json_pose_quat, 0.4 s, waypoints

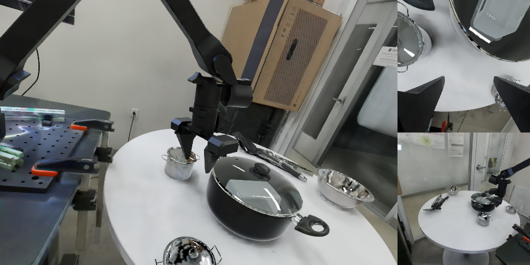R 418 -43 134, 9 -12 -99, 26 -95 14, 76. Camera 172 -444 391, 46 81 -36, 88 -38 27
{"arm": {"position": [0.418, -0.043, 0.134], "rotation": [0.063, 0.988, 0.136, 0.038], "gripper": 0.076}}

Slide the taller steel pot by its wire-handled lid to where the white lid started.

{"arm": {"position": [0.424, -0.001, 0.157], "rotation": [0.024, 0.932, 0.362, 0.026], "gripper": 0.077}}
